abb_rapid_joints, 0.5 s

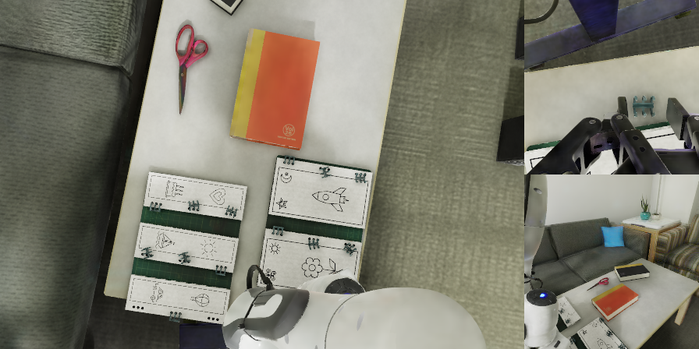R joints -9 73 8 -127 30 186 -16, 261 -5 41, -28 10 -96, 34 94 0, 42. Camera 506 109 965, 5 -5 -100, 0 -100 5
MoveAbsJ [-8.6,73.5,7.9,-127.2,30.0,186.4,-16.2], vmax, fine, tool0;
g_MoveTo 41.9;

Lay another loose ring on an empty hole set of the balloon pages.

MoveAbsJ [-8.5,76.2,7.7,-124.4,29.7,186.3,-16.3], vmax, fine, tool0;
g_MoveTo 41.6;
